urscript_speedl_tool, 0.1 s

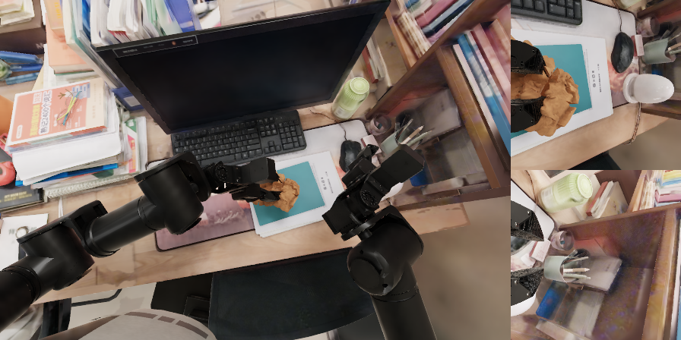R 322 565 187, 61 53 59, 70 0 -71, 35. L 74 677 124, 70 71 5, 8 -1 -100, 23. Camera 780, 1 97 25, 100 -1 0

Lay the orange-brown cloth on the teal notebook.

speedl(in_tool([0.000, 0.000, 0.000, 0.00, 0.00, 0.00]), a=5) # right
rq_move(157) # right
speedl(in_tool([-0.030, -0.012, 0.129, 0.00, 0.00, 0.00]), a=5) # left
rq_move(255) # left
